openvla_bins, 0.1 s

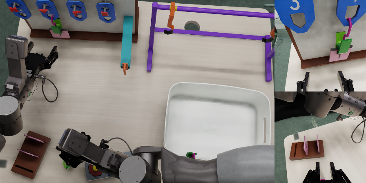R -194 138 892, -79 -16 59, 41 -86 31, 23. L -276 -126 988, 16 -71 69, 98 19 -4, 64. Camera 975, 0 -28 -96

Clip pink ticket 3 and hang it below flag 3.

127 128 129 128 128 127 81 128 128 129 127 129 130 234
